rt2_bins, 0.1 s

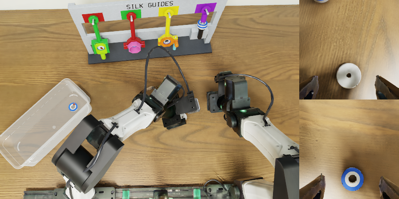R 341 -210 58, 58 6 -81, 11 -99 1, 57. L 276 -80 44, 8 -56 -82, -98 -18 2, 57. Camera 43 39 904, 32 -1 -95, -2 -100 0

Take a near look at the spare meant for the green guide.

0 128 128 128 128 128 128 98 128 128 128 128 128 128 99
